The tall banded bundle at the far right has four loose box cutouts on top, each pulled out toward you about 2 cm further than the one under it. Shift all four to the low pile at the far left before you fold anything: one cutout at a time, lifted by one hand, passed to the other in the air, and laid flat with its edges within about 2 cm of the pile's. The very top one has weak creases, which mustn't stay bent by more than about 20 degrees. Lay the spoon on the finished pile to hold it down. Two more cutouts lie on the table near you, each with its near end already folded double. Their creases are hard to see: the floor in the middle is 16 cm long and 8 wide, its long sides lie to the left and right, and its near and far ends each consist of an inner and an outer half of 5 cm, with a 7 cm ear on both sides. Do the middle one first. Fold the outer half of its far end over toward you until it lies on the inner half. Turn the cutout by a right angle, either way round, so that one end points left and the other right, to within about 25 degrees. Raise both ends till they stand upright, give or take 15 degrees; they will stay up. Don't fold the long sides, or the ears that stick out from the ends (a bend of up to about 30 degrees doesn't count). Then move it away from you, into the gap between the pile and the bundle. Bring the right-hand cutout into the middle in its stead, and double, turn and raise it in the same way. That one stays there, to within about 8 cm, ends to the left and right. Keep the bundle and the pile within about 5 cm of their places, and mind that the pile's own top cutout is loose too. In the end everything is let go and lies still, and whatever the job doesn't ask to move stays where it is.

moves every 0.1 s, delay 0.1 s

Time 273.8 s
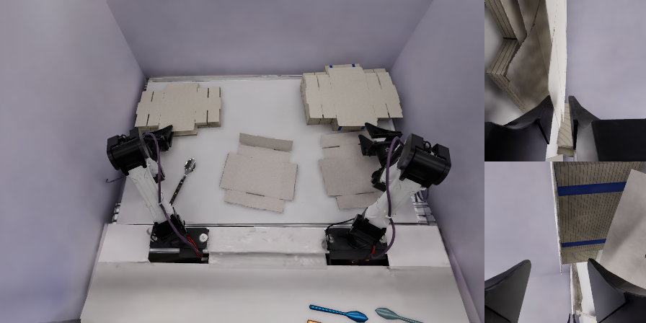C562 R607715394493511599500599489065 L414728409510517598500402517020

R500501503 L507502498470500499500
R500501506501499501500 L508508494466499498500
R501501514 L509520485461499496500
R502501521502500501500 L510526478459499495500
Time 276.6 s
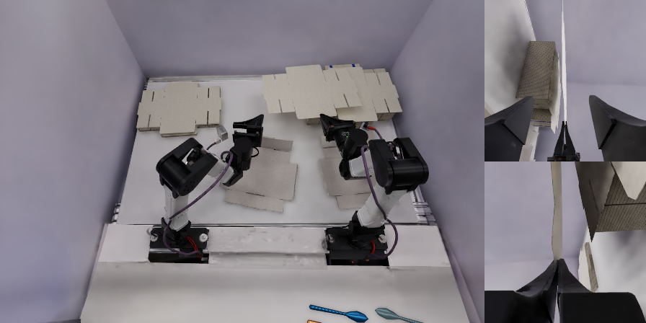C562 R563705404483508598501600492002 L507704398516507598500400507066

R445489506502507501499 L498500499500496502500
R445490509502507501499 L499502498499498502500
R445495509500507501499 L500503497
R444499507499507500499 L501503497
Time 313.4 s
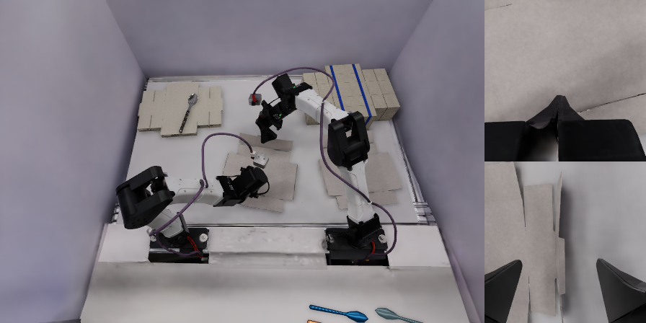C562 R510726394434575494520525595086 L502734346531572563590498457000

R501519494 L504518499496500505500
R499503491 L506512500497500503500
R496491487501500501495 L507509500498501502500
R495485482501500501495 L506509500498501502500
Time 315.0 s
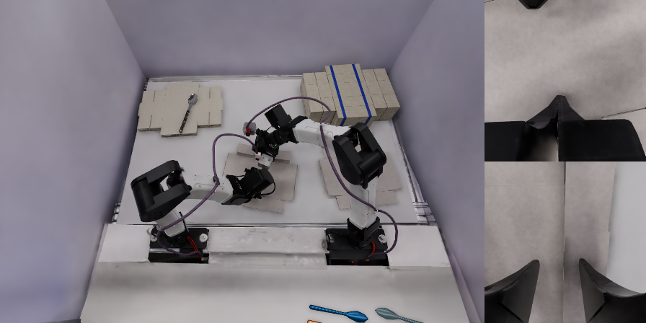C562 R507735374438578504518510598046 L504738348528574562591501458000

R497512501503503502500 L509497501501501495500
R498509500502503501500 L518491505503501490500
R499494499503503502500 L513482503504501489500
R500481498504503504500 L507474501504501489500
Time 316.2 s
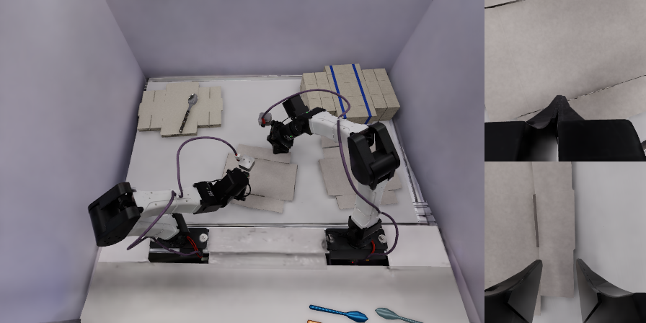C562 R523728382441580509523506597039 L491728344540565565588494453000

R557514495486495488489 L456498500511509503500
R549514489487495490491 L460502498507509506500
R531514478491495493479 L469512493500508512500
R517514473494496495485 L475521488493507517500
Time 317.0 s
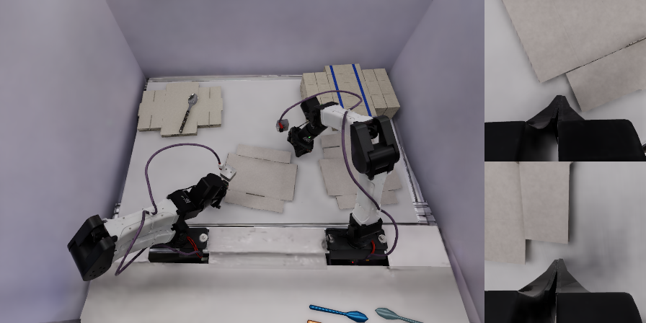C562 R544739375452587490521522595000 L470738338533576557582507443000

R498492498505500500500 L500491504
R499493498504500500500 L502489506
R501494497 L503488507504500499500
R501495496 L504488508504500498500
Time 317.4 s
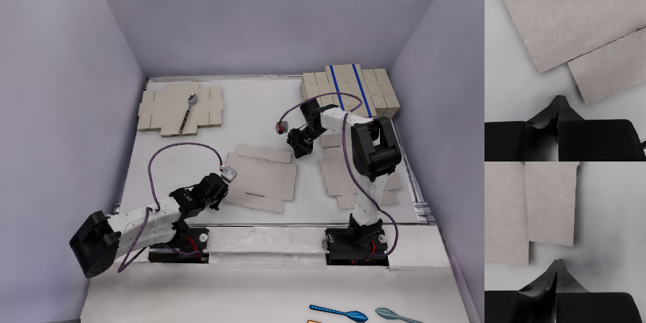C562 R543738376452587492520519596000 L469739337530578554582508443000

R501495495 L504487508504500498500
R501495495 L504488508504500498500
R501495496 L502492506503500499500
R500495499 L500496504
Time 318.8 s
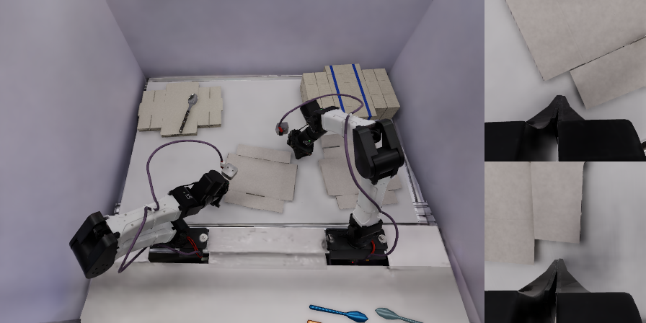C562 R543737374452588494520518596000 L471735340531576557582509443000

R491498488503512501500 L509505521493496498500
R494498486503520502500 L507503526491495496500
R500498480502529502500 L505499535490495493500
R503497478502536502500 L506499539490496493500
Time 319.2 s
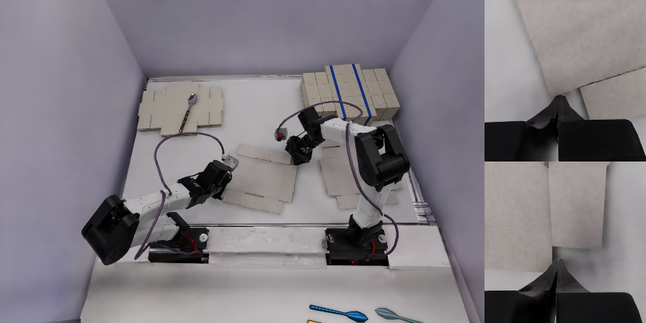C562 R541738366452588498530518594000 L470737347523582553586508450000

R502497476502539502500 L508500540492500492500
R500497475502541501500 L509501540494502491500
R496497475502542502500 L512501538496504490500
R494497475502543502500 L515500539497504490500
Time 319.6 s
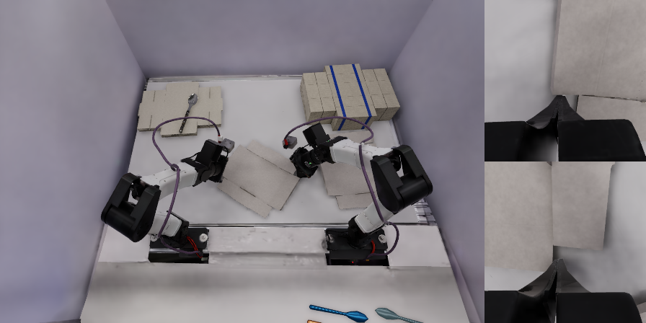C562 R543738352456588516562518576000 L468738362523585547590499457000

R490497475503543503500 L521500539497504490500
R487497476504543503500 L524500540496504489500
R482497477506541505500 L528500539496503489500
R479497478508539506500 L530501538496502490500
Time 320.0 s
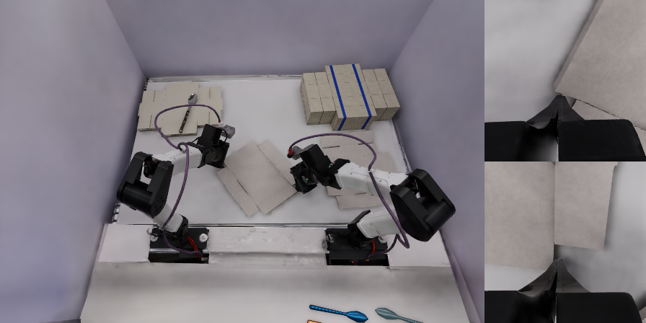C562 R539738340461588529581517556000 L472737374528585545590493458000

R475497479511533506500 L534502534496502491500
R471496480513527507500 L537502531496502493500
R474497485512519505500 L533503520496502494500
R480499490510514503500 L528504509496503496500
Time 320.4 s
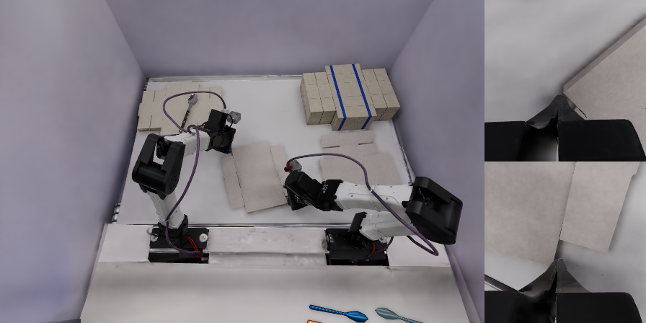C562 R530738328465584542590518540000 L479737389532583546590489458000

R495491498508509503500 L517493497498502495500
R505482501507505504500 L508480493500501493500
R510474511503504505514 L510474482501493489500
R513474517499503504512 L516468473501487484500
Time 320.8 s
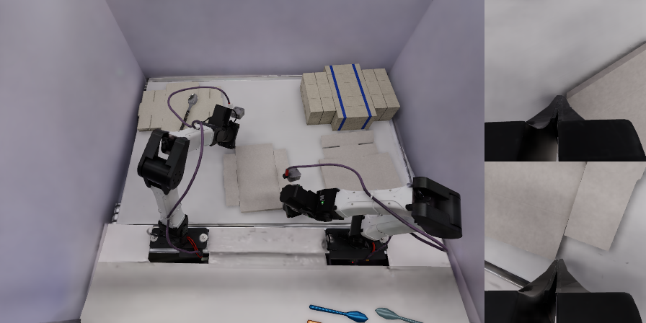C562 R527733324460578549590523537001 L482734392534582547590487458000

R516486533491507496535 L527475455499481481500
R514494545484508490524 L535486445497478480500
R508493553481509488540 L540497438494477480500
R506494554479509489526 L538500437494476480500
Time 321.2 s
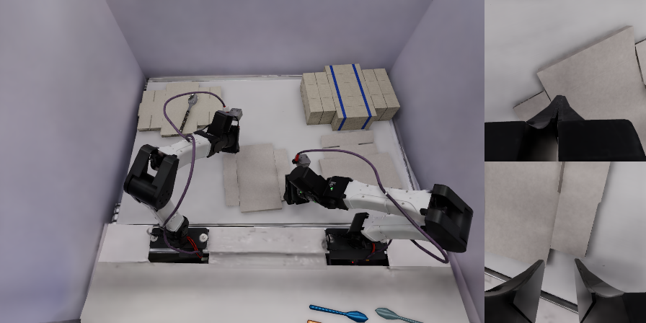C562 R531728335468583546594524523038 L489727381537577552592475471000

R506498551481508490540 L534501444495478481500
R504496553483508492527 L531501449496481483500
R498504542489505495520 L522510465496487489500
R494513532494503496505 L513519477496493495500
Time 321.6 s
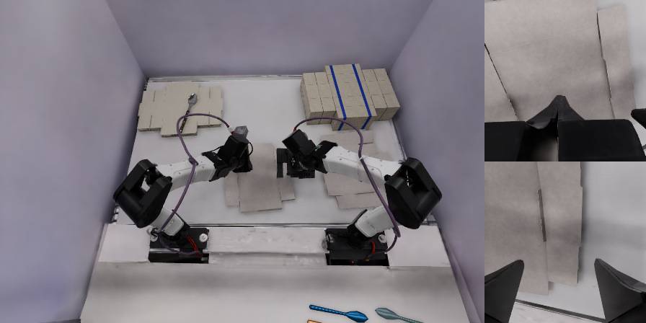C562 R532727353480592534598519505083 L500727362540574554591461486000

R495521514497500497500 L504525488496496499500
R494522509 L499530492495497502500
R493517509 L497531491494499504500
R493515508 L497527491495499504500
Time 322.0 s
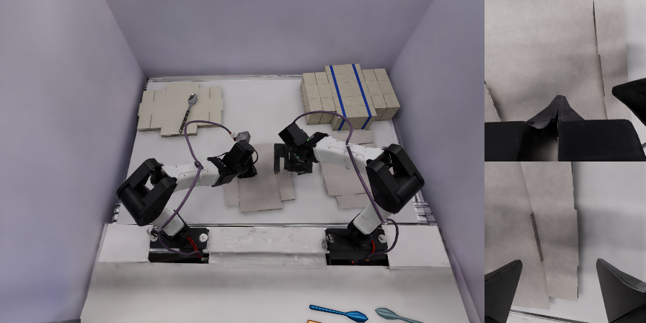C562 R531732357484594529599516502085 L503731360539575554591460491000

R495515505 L497523492496500503500
R497517503 L498521493496500503500
R498517503 L499520493496500502500
R498516503499499498500 L500519492496500502500
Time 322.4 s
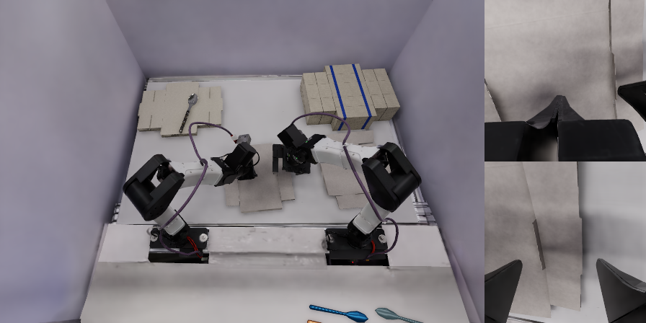C562 R530735358483594531598517502085 L502736359535578552593463493000

R499514502 L501514493497500501500
R499512502 L501511494
R499509502 L501508495
R499508502 L501507495
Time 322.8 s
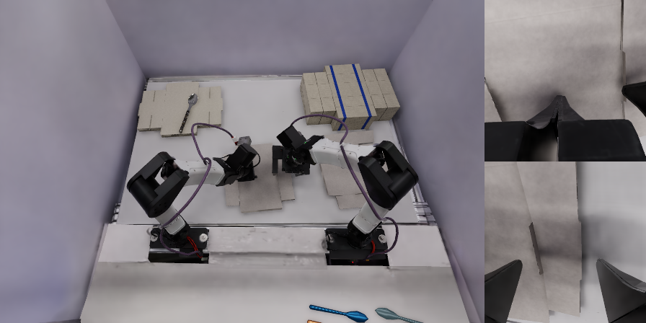C562 R530737358483594530599517502085 L501738359534579550593465493000

R500508501 L502507494
R500509501 L501507494
R500508501 L500507494
R500505501 L500507494
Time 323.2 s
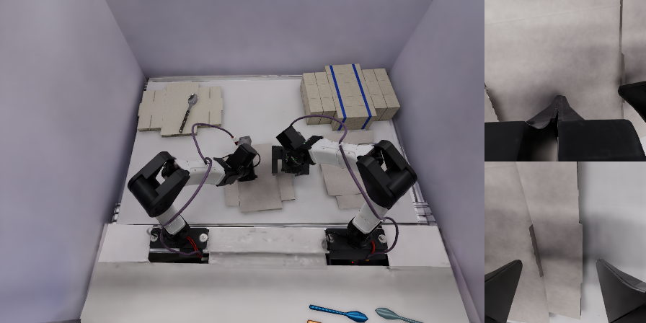C562 R530738358483594530599517502085 L502738359534579551593464494000

R500503501 L499506494
R500503501 L498505495
R500503501 L497505495
R500503501 L496505495498500502500
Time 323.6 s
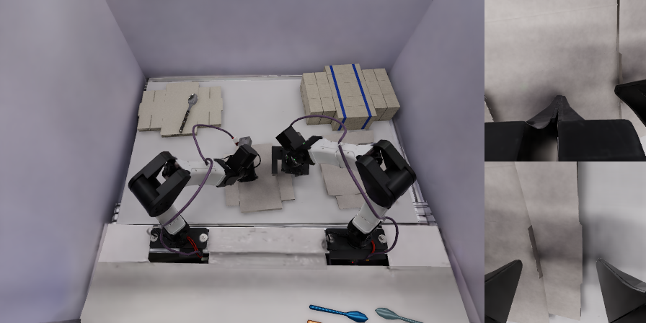C562 R530738358484594530599516502085 L503738359535578551592462494000

R500503501 L496505495498500502500
R500503501 L496505496498501502500
R500503501 L496505496498501502500
R500503501 L496505496498501502500
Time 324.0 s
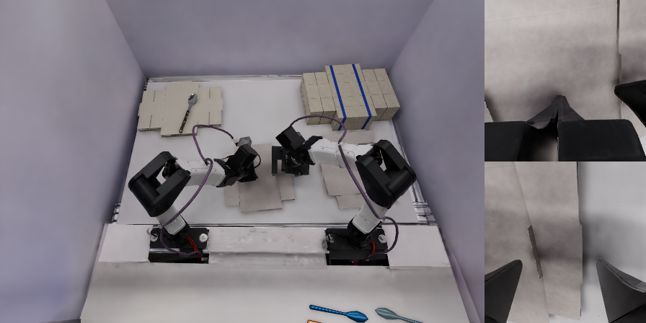C562 R530738358484594530599516502085 L503738359535578551592462494000

R501503501 L496505496498501502500
R500503501 L497505496498501502500
R500503501 L497504496498501502500
R498503501500499499487 L498504498498501502500
R496504502500498499487 L499504500
R493504502500497500476 L501504501
R488504502500496501484 L501503502
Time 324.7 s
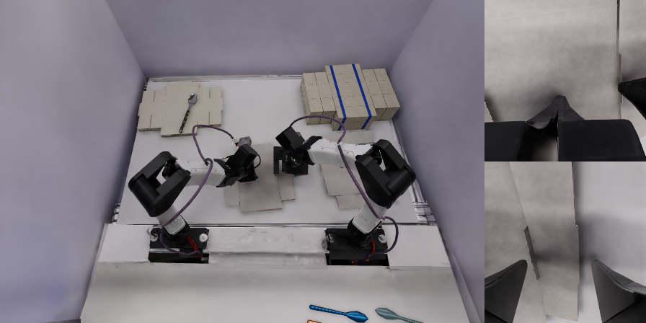C562 R531738358486594530599514503072 L503738359535578551592462494000

R485503503500496502475 L501503502
R482500502500495503484 L501503501
R480492502501496505489 L501503501
R482484500502497507500 L501503502
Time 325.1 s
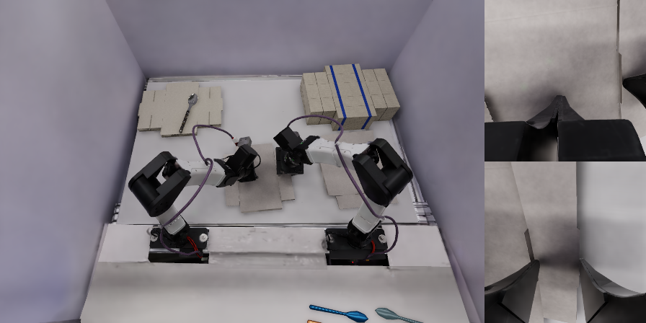C562 R530739358488595530599511506046 L503738359535578551592462494000

R480477500504498509500 L501503502
R478471500505498511500 L501503501
R476466499506498512500 L501503501
R473462499506498513500 L501503502
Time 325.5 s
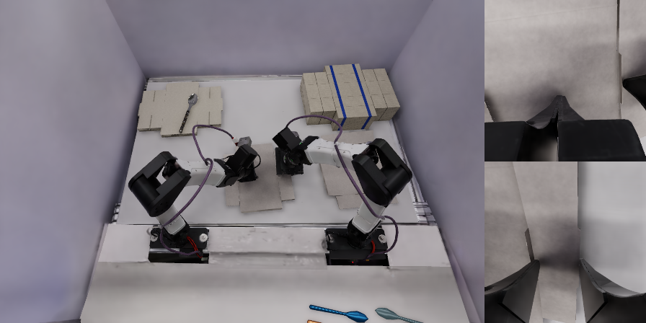C562 R530738358489594531599510507046 L503738359535578551592462494000

R470464499505498512492 L501503501
R468467499504499510492 L501503501
R468470500503500507488 L501503502
R466469500503500506492 L501503502
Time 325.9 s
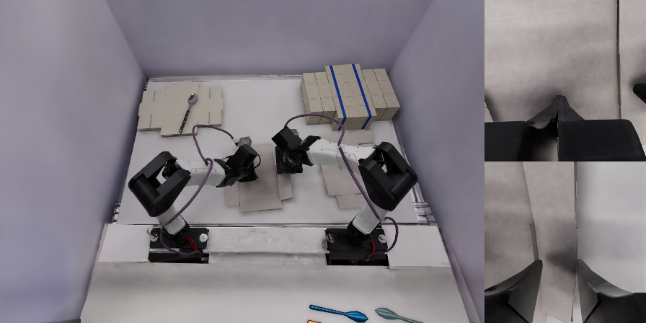C562 R529733358489593535599508509038 L503738359535578551592462494000

R470472500502501505490 L501503502
R481477501501502501494 L501503501
R496482501500504497493 L501503501
R502482502500504494500 L501503501
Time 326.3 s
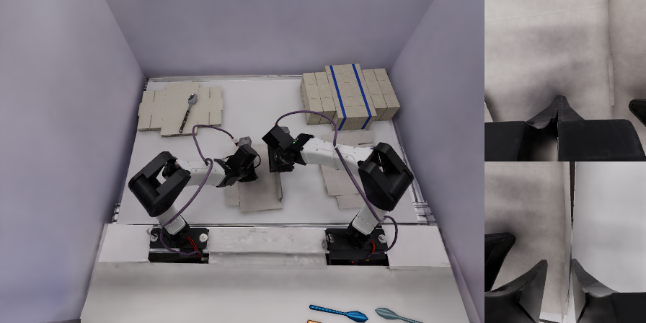C562 R520729357485592536599512512028 L503738359535578551592462494000

R503480503501504496500 L499492500501499499500
R502479503501503497500 L496481498503498497500
R503482503502503498525 L492469496505496495500
R503485503502503499526 L489458495506495493500
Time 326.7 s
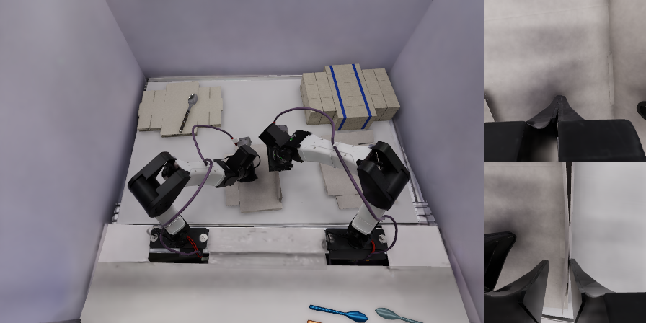C562 R520726357488593536599508511031 L501738357535579550593463494000

R503494503501503498528 L480458500503494498529
R504502503501503498511 L472461508500493503529
R504509504500503497515 L459472510494493510540
R504513504500503497509 L451476513490493514533
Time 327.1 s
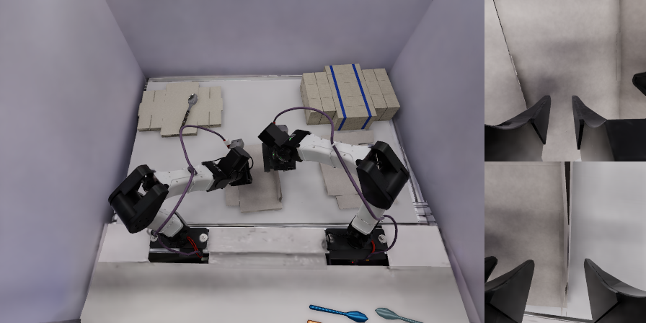C562 R520727357490593535599507511061 L491733353528583547595468500032

R505516504500503496515 L455476513491496514540
R505517503501503496510 L459477510491498513539
R505514504501503497507 L476483508495500508524
R504511504501503497500 L490489509499501504511
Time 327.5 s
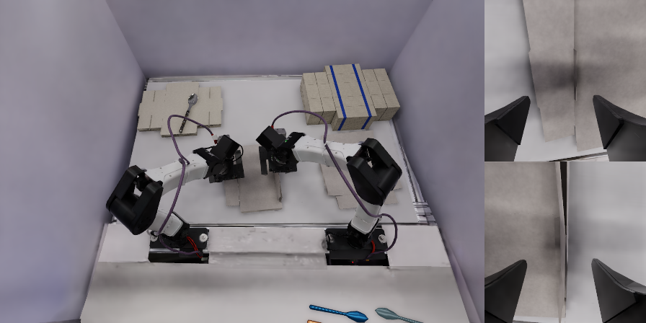C562 R521733357493594533599503510075 L478732353513592537598483508080

R503508504500503498500 L503494511
R502506504500503498500 L510496515505500498500
R502506504500503498500 L513496518506500497500
R502505504500502498500 L514496519507499496500
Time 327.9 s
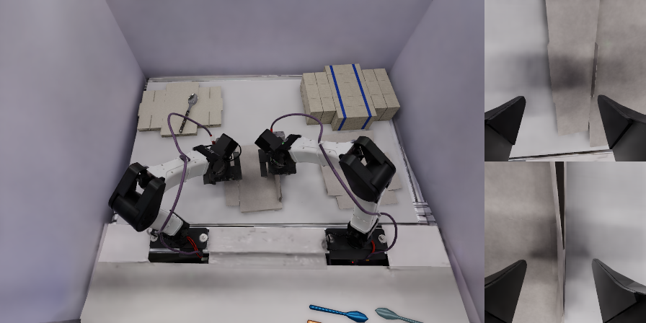C562 R521738357496595531599501510075 L475734351508595531599489508086

R502504505500502498500 L514494520508499495500
R501502505500503498500 L515491520509499494500
R501501505500502498500 L513489520509499494500
R501502505500502498500 L512489519509499495500
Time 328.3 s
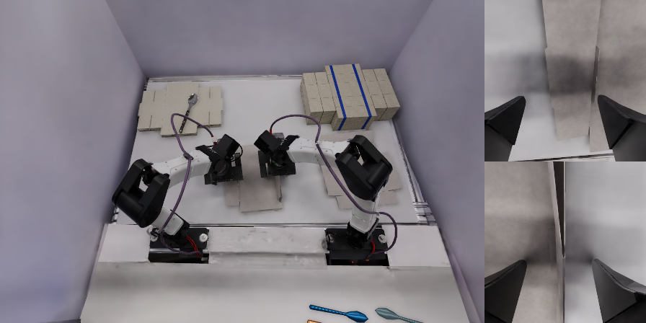C562 R521739357497595530599500510075 L475736352507595530599490507086

R503502504500503498500 L511489518508499495500
R504502503500502498500 L511489517508499495500
R504502503500502498500 L510489517508499495500
R504502503500502498500 L509490515507499496500
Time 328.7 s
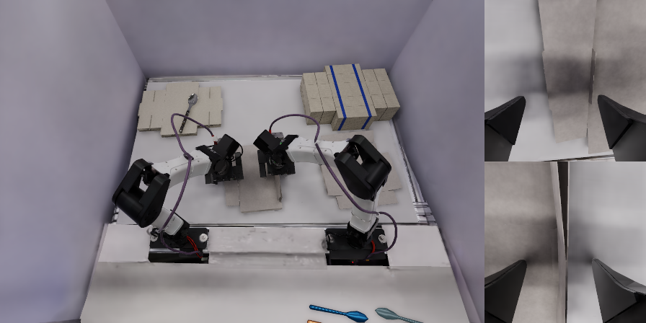C562 R521740357497595530599500510075 L476736353509594532599489507086

R504502503500502498500 L507491513506499497500
R503502503500502498500 L505492509504499498500
R503502503500502498500 L503493507503499499500
R503502503500502498500 L502493505
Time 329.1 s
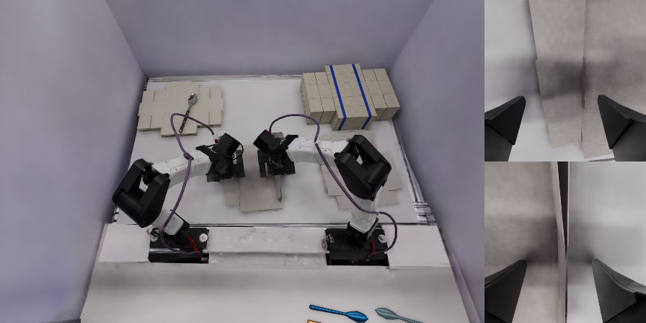C562 R521740357497595530599500510075 L478735355511593535599486507086

R504502502500502498500 L502494504
R504502502500502498500 L502494504
R504502502500502498500 L502495502
R504502502500502498500 L501497501
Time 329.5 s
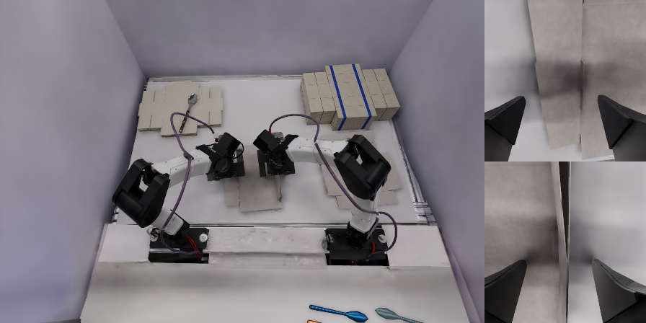C562 R521740357497595530599500510075 L478734356511592537599486507086

R504502502500502498500
R504502502500502498500
R504502502500502498500 L499500498
R504502502500502498500 L499500498
R504502502500502498500 L499501498
R504502502500502498500 L499501498
R504502502500502498500
R504502502500502498500
R504502502500502498500
